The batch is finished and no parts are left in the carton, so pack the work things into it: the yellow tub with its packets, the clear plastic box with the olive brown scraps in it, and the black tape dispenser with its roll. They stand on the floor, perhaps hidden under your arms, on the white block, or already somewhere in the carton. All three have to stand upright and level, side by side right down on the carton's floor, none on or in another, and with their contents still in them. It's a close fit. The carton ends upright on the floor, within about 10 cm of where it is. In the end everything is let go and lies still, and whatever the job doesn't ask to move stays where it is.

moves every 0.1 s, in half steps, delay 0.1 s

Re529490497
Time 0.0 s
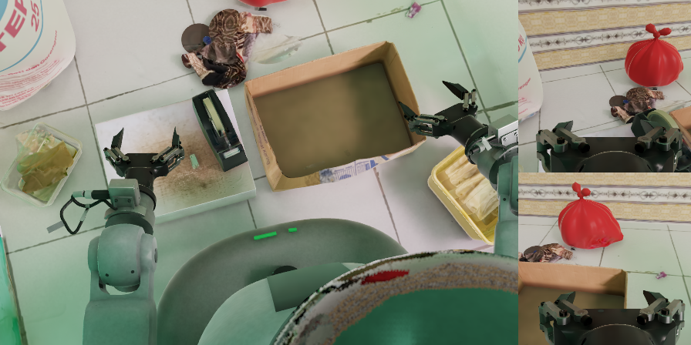C578 R578756345464559572590503543097e592705200 L448752325500557582600500500096e450700173

Re555478494
R498504496e571472496
R498504496e570470500
R498502498e570468504
Re570466506
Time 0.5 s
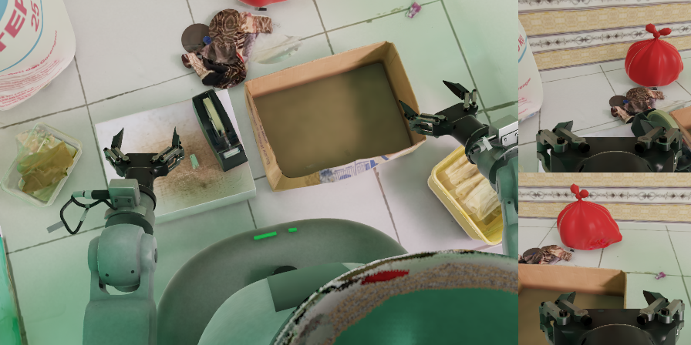C578 R579756345464558573591504542097e604700199 L448752325500557582600500500096e450700173

R500504496e577460509
R500506496e581454514
R500504496e582450518
R500506496e584446522
R500506496e582444526
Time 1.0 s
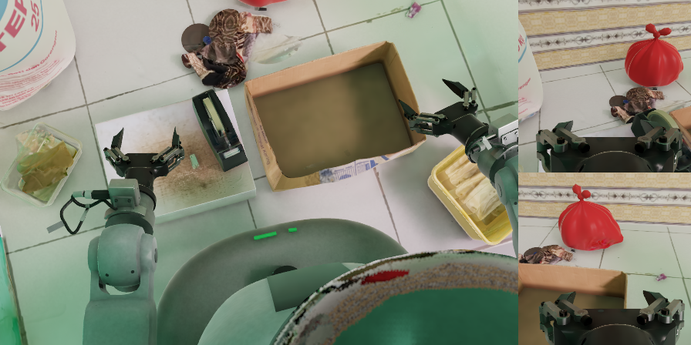C578 R578755345464558573590503543097e617692202 L448752325500557582600500500096e450700173

R502506496e579442531
R505506495e576440535
R505506495e574438539
R502506496e571436545
R504504496e569436548
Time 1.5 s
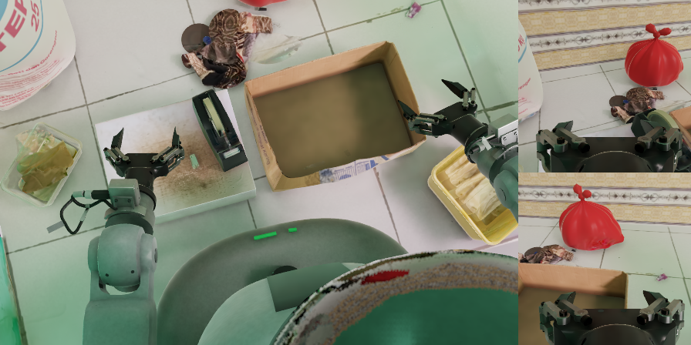C578 R578756345463558573590503543097e631682208 L448752325500557582600500500096e450700173

R504504496e564436552
R506504497e560434555
R504504496e555434559
R506502499e551434562
R506502499e547434566
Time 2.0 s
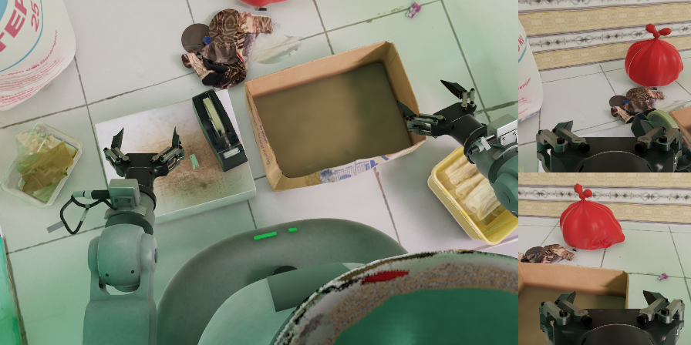C578 R577756345463558572590503543097e642671217 L448752325500557582600500500096e450700173

R508502499e542432567
R510504497e533442558
R511506495
R510504497
R510500503
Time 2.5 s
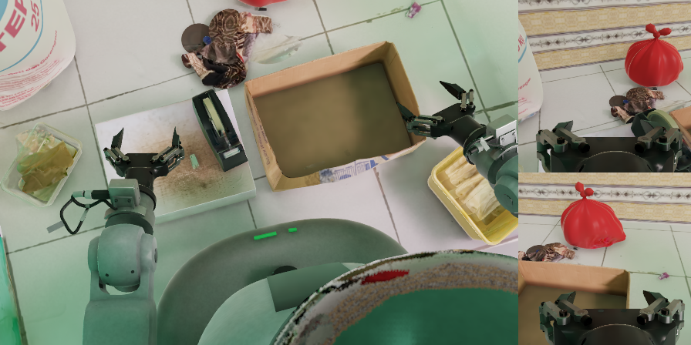C578 R577756344463559572590503544097e648662227 L448752325500557582600500500096e450700173

R508498503
R506500501
hold
hold
hold
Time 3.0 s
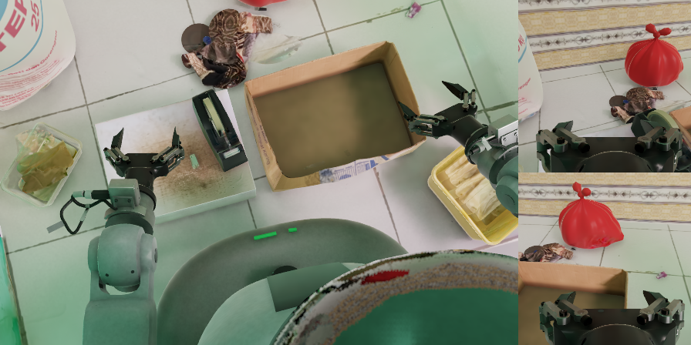C578 R578756344464559572590503543097e649661228 L448752325500557582600500500096e450700173

hold
hold
R470500495496500498500 L481510504496490500460
R441500491493500495500 L465518508490480499460
R417494486492498499500 L459522509488478497460e496516530
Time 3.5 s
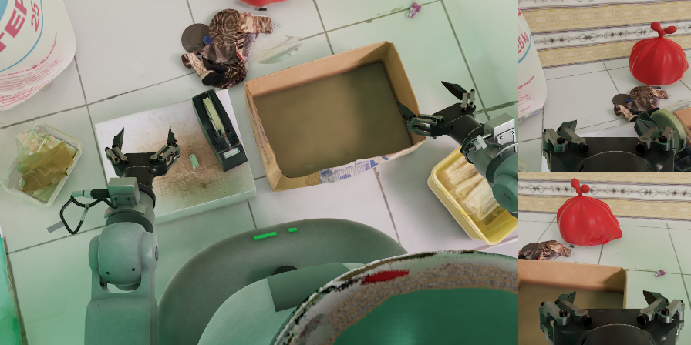C578 R576757344466561571591502542097e649662229 L446753325496559581600500505077e451701175

R415494486492500499500 L458520511490478497460e484514530
R417496486490500499500 L459524509490480501468
R413494486490498499500 L465524510488478497481
R417494486492498499500 L461524509488476497494e505518539
R415496486492500499500 L456520511490476499500e461512540
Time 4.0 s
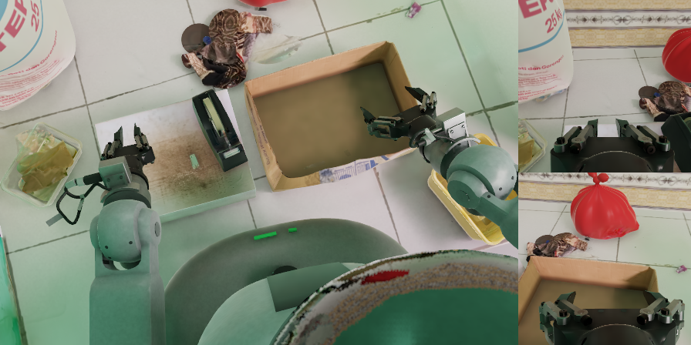C578 R558756341468569566591502542097e642675231 L435759328481567572597499525025e453706183

R417498484490500499500 L461524507488480499500
R413494486492498499500e465544542 L463524510488480499500
R415494486492498499500e466538552 L459522509488480499500
R416498482490498497500 L461524509488480499500e462506550
R414498482490498497500 L457524509488480501500
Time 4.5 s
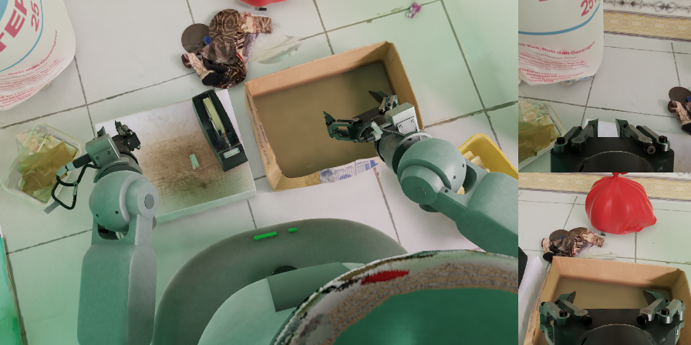C578 R540756339472575560591501541097e633687239 L424764330469574560589501545024e444709195

R411494485490498499500e448542550 L460524511490478499500
R415496486490500499500e461522574 L461524509488478499500
R419500484492498497500 L461526507488478497500e489506555
R418502480490496497500 L459524509488478499500
R418500482490498497500e445516574 L459526507488478499500
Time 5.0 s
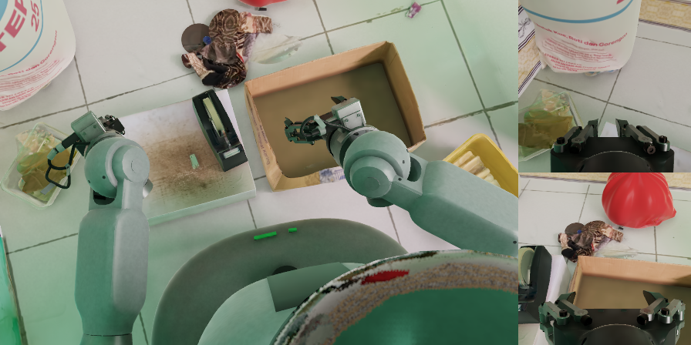C578 R521756336475581554591501541097e619696252 L414770332460580545579505561024e442711208

R419496486493498495500 L463530508488478497500e489502557
R416500482490496497500 L457532505488476499500e477496558
R415498484490498499500e429516556 L455530507488478501500
R419496488492498497500e427510556 L461540507488480499500
R419498484493498495500 L459546507488478497500e483490562
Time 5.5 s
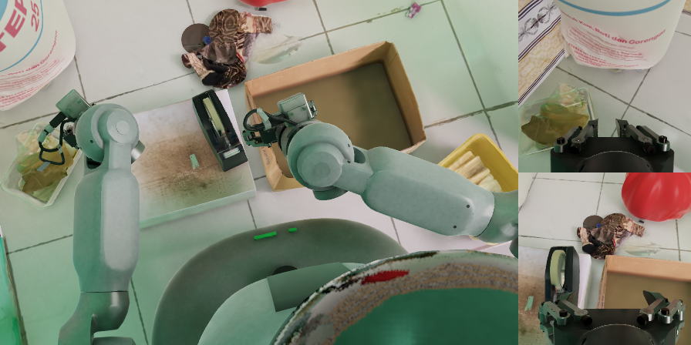C578 R503755333478586547591501541097e604700268 L404777335454584528565511575024e441711223

R423498485490498497500 L459546503488478497500e469484559
R445498489494498499500e456490547 L466528500492486501500
R456496495496500500500e471478555 L478526499492490499500
R466502494 L480526500492490499500e476486533
R463500492496498498500 L482524502494488499500e470484533
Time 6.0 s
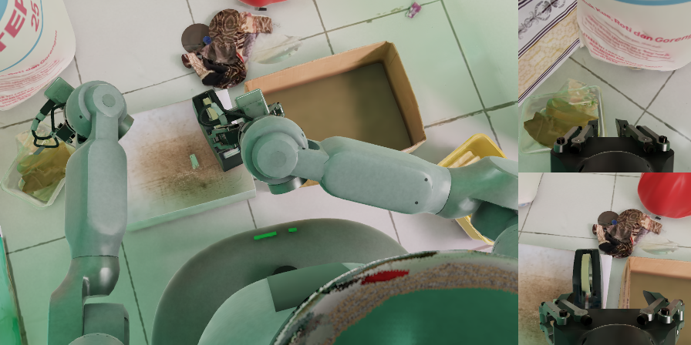C578 R490755330481589542591501541097e591700279 L396785336453587515554515583024e437709234

R467500492e475480539 L478520497494492501500
R470496496498498500500e484472548 L486518500496494500500
R480500496 L488514501498494500500
R483502494496500498500 L492512501498496500500e482490516
R483500494e486474537 L494510501498496500500e480488518
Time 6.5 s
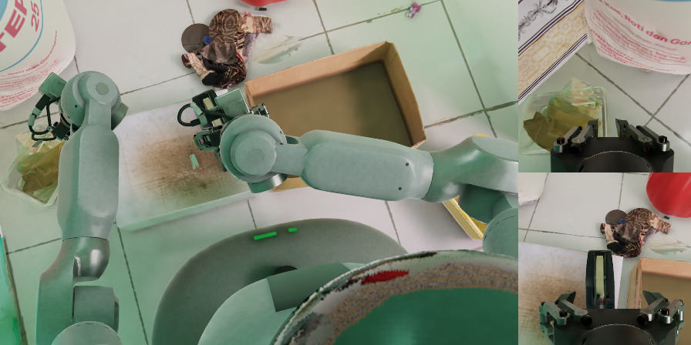C578 R484755329482590539591500542097e586696286 L393789336452587509548518586024e434706241

R480496500e490464547 L488508499496496502500
R486498500 L490510499496496500500
R493504495 L496508500
R493500495e497490512 L500504500
R496498498e499490512
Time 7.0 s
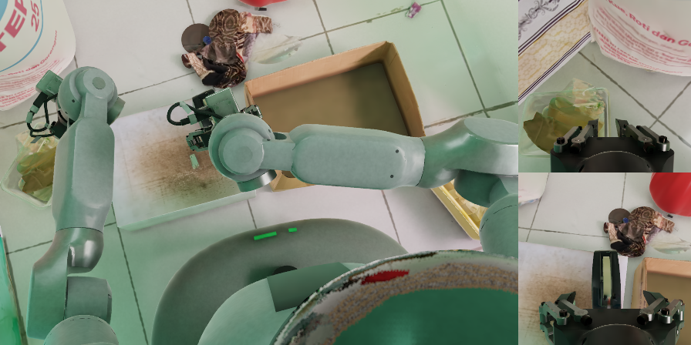C578 R481755329482591539591500541097e583692292 L390791336452587506546520587024e432705244

hold
hold
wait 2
R493528507498498500500
R490554517
R494562519498498498500e491480523
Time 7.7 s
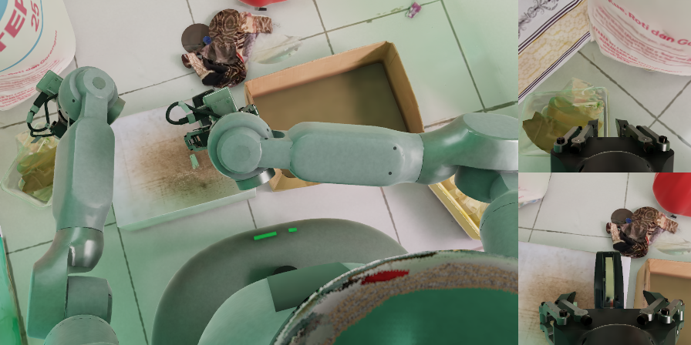C578 R479758330481591538591501542097e583691293 L391791337452587506546520587024e432705244

R495554511e491474529
R498542516
R497536508
R495526505
R496522502e494484517
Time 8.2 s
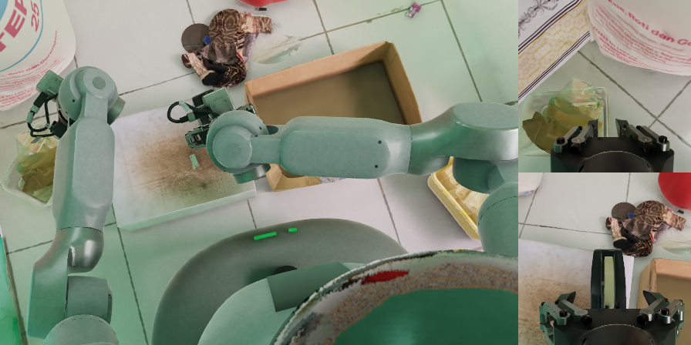C578 R478769333482591537590500543097e581688296 L391791337452587506546519587024e432705244

R498520500e494480519
R499514506
R498516502
R496514504
R498516502
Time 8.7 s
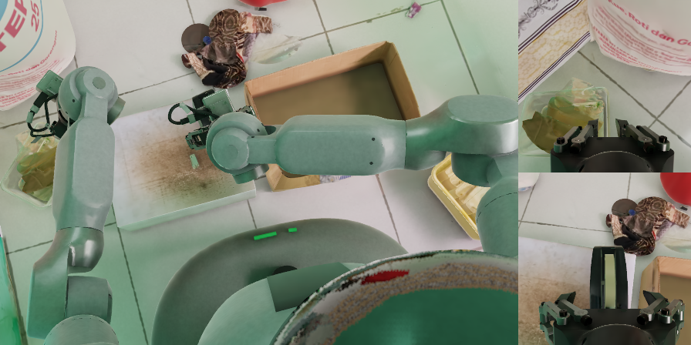C578 R478774334482591537590500543097e579686298 L391791337452587506546519587024e432705244

R498512498e497492508
R498506498e497492508
hold
hold
hold
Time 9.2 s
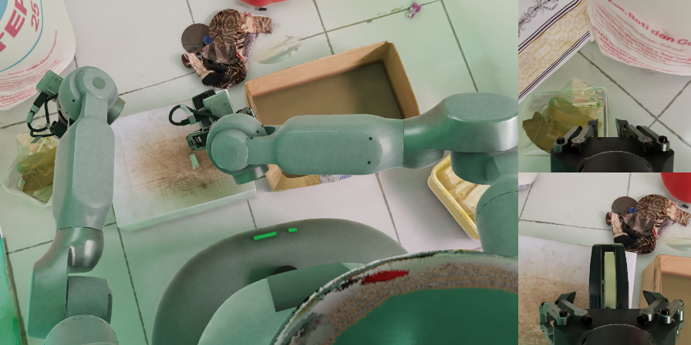C578 R478776334482591537590500543097e579686299 L391791337452587506546519587024e432705244

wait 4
R500498500500498500460
R500500500500498500460
R502500500500500500460
R502500500500500500460
R502500500500500500460
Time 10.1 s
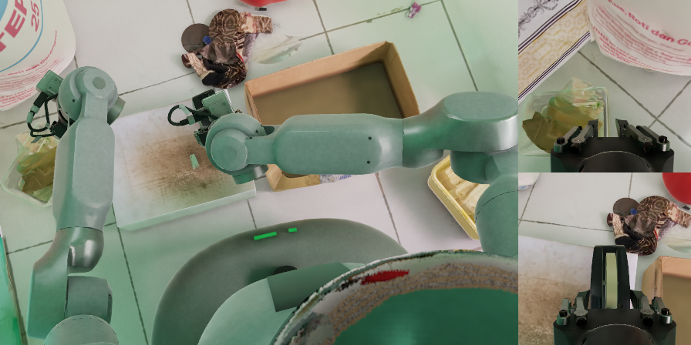C578 R477775334482591537590500544056e579686299 L391791337452587506546519587024e432705244

R502500500500500500460
R500500500500500500460
R500500500
R500500500
R500500500
R500500500
R512474499
R522448499
R539450507502482502490
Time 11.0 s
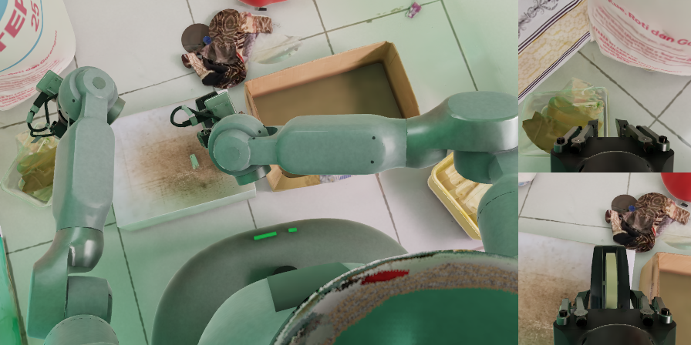C578 R480774332483592536590500543056e581684300 L391791337452587506546519587024e432705244

R551464512504466504490
R549486512502480500490
R553494508502482500490e554442520
R550488502502470502490e566424524
R553492510504476498490
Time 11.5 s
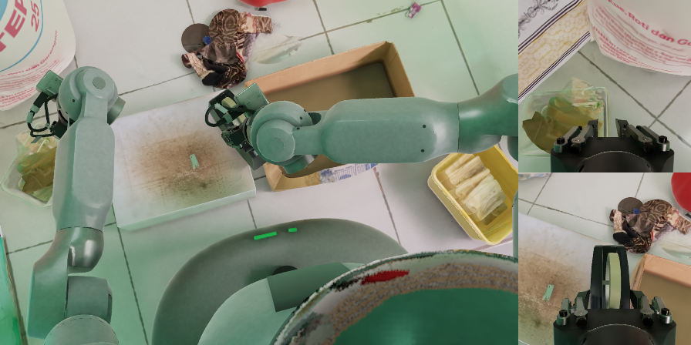C578 R490769332473591531578502562056e596674303 L391791337452587506546519587024e432705244

R559498509502478498490
R556492501500470502490e557428509
R549492508502480500490e538428517
R557494513504478498490
R558494501500468500490
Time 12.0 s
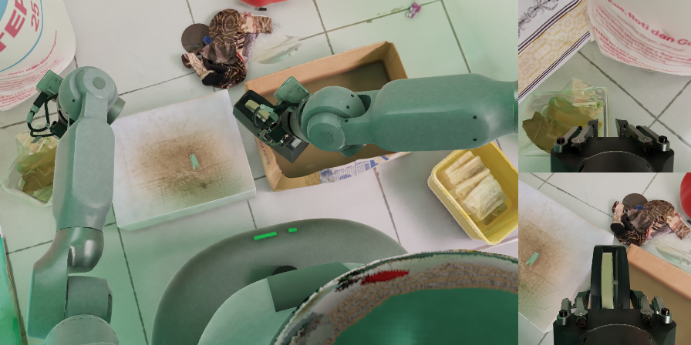C578 R505769333467591525563501578056e609658305 L391791337452587506546519587024e432705244

R552494504500478500490
R555494513502480500490e526438503
R556492505502470502490e526426505
R551496508502478498490
R558500507500480498490
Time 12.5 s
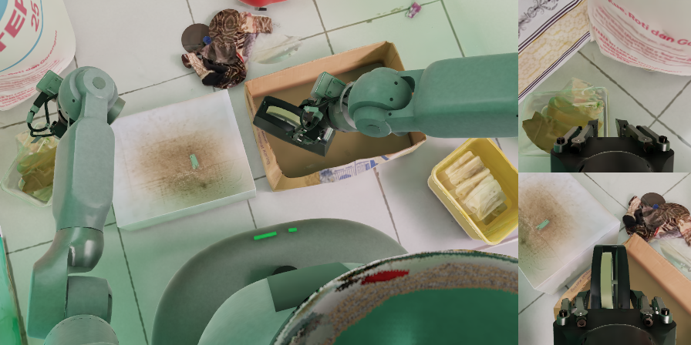C578 R518768332462591516541501591056e618645305 L391791337452587506546519587024e432705244

R558494505502470502490
R551494514504480500490
R555498513502480500490e513462495
R556492505500468502490e513458495
R551496512502478498490
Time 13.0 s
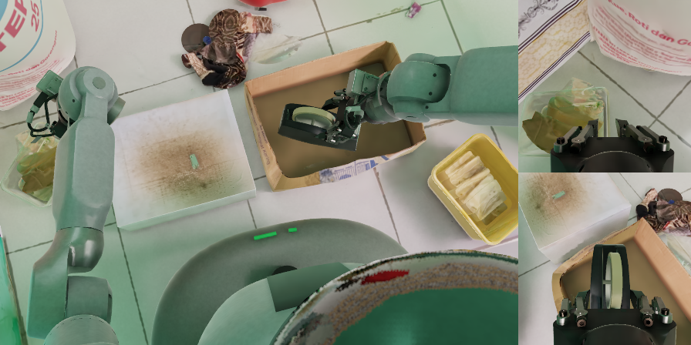C578 R531769331458591506518501598056e623637302 L391791337452587506546519587024e432705244

R555498513502480498490
R554492504500470502490
R549494512502480500490
R549498514502482500490
R544494505500476502490
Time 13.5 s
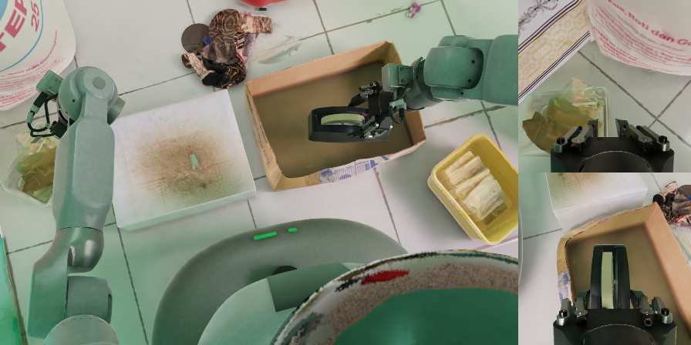C578 R545769331459591498497501600056e626631300 L391791337452587506546519587024e432705244

R549494512502478500490
R529494513502488500490e511498491
R519494508502492502490e509502491
R517494508502490502490
R521494509502488500490
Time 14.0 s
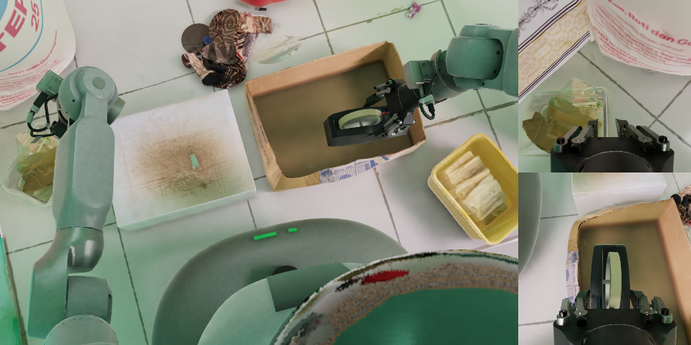C578 R554769331459591491482501598056e628630299 L391791337452587506546519587024e432705244

R517494510502490500490
R511492509502492502490
R511494507500494502490
R511494507500494502490
R511494509502494500490
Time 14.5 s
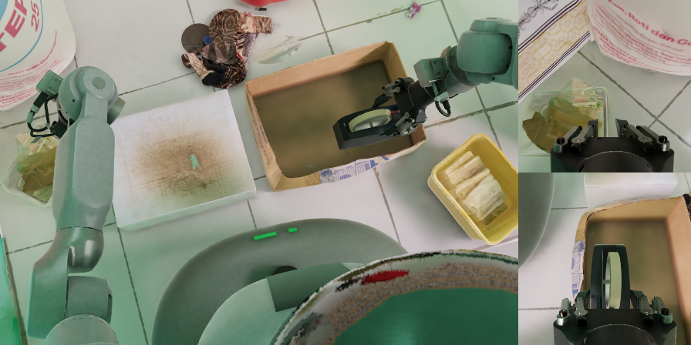C578 R559769331460591488474501597056e628629298 L391791337452587506546519587024e432705244

R507494509502494500490
R501494508
R497494508
R495494507
R493494505
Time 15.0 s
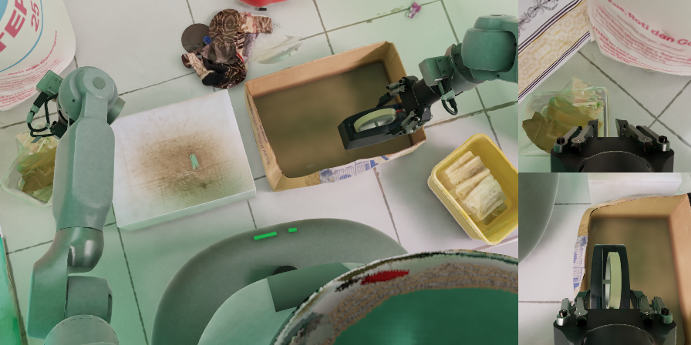C578 R561769331461591487471501596056e628629298 L391791337452587506546519587024e432705244

R495494505
R496496504
R496498502
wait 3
R502528504
R505558507
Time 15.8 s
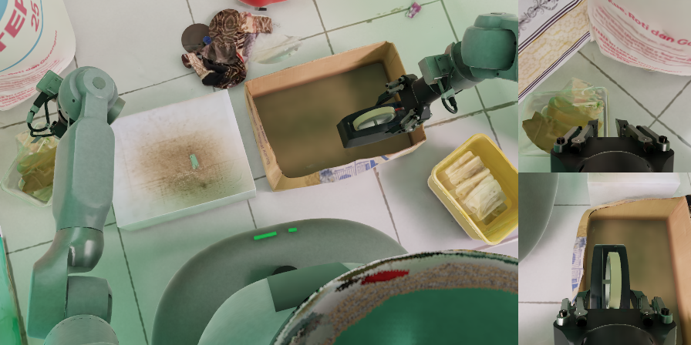C578 R560769332460591487471500596056e627629299 L391791337452587506546519587024e432705244

R512562503
R510562501
R504568504498500500490
R504562498
R506558501498500498490
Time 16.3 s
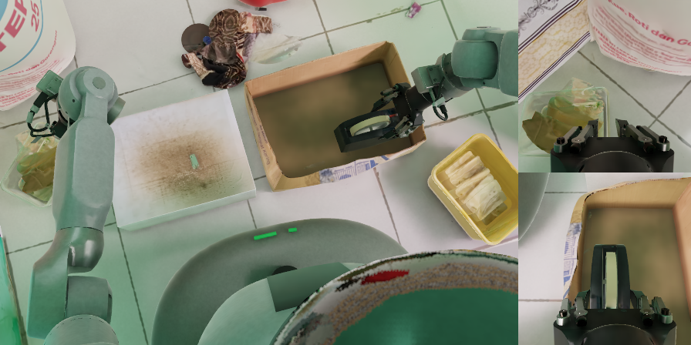C578 R561784333460591486471501596056e621639303 L391791337452587506546519587024e432705244

R504554504
R504550500498500498490e482546502
R504540500e488540499
R504522502
R504518502
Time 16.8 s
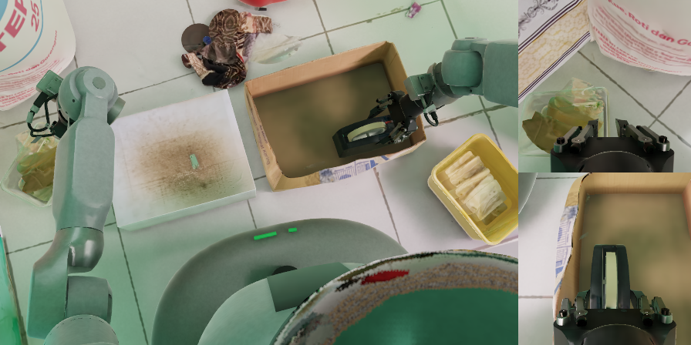C578 R561795333461591486471503596056e617648304 L391791337452587506546519587024e432705244

R504522498
R505524495
R504520496
R502514498498500500490
R505514495
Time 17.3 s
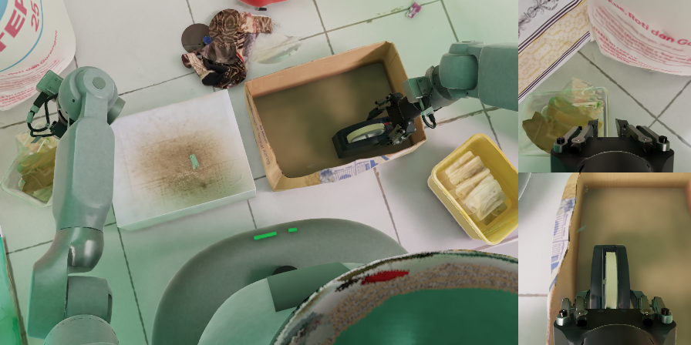C578 R562800333461591485471503596056e615652305 L391791337452587506546519587024e432705244

R505514489
R508514487496500498490
R507510491
R505506495
R505502495
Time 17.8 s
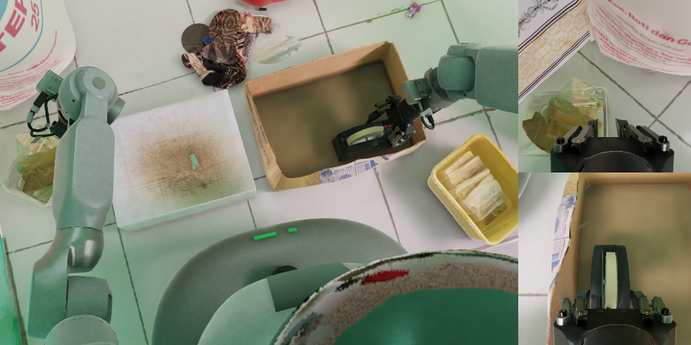C578 R562802332461591484471504596056e614654305 L391791337452587506546519587024e432705244

R505502495
R505504495
R506504497
R506502497
R504502496
hold
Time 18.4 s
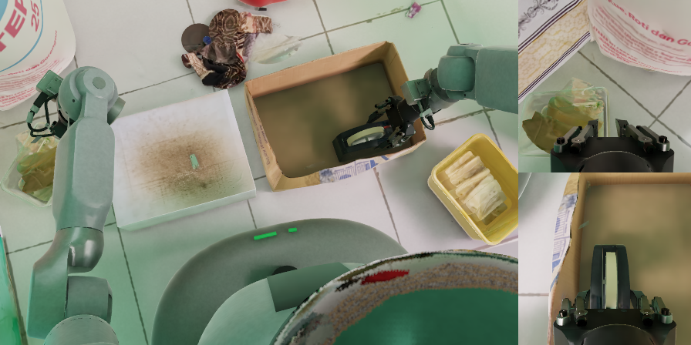C578 R562802332461591484471505595056e614654305 L391791337452587506546519587024e432705244

hold
hold
R500500500500500500514
R500500500500500500509
R500500500500500500507
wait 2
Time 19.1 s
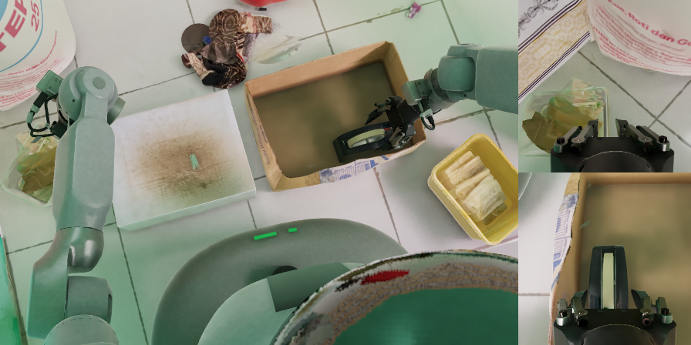C578 R562802332461591484471505595065e614653305 L391791337452587506546519587024e432705244

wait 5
R500472500
R500444502
R507424505
R514418500
R529414495500502500500
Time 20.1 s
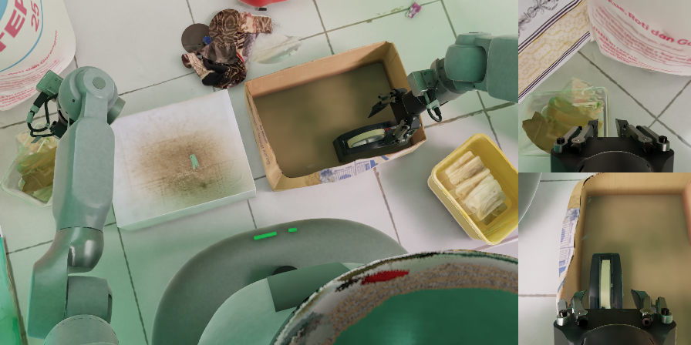C578 R563790333461591484471504596065e620645303 L391791337452587506546519587024e432705244

R536414488e568444454
R546446467502518502500e576464432
R543474457504534504500
R550498437502536502500
R550502437502534502500
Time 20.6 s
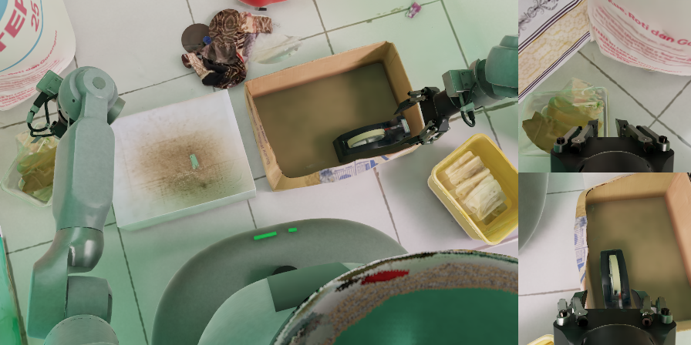C578 R573776328459591493485501599065e635634290 L391791337452587506546519587024e432705244

R532502453500522502500
R534506452500522502500
R538504450502530502500
R536506450500524500500
R534506450500522500500
